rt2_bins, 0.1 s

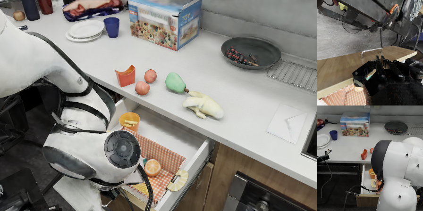R 331 49 142, -7 47 -88, -26 84 47, 13. Camera 222 -388 811, 46 59 -66, 79 -61 0

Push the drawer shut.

0 139 132 128 129 124 126 204
